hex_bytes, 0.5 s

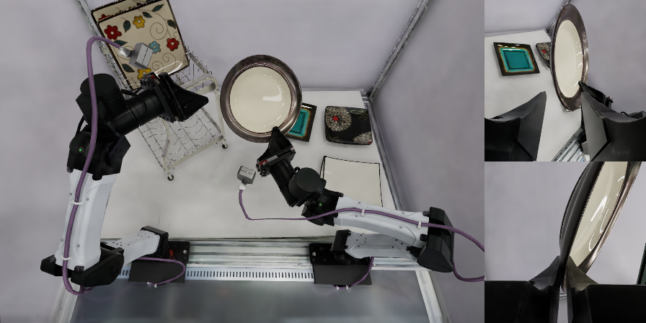R 80 592 421, -46 -12 88, 1 -99 -13, 5. L -108 455 424, 73 8 68, 61 -53 -59, 42. Camera 969, -1 87 49, 100 1 0

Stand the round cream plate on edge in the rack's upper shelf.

87C8E57D07E280781DFFF79C8BA7F98307B47B5853
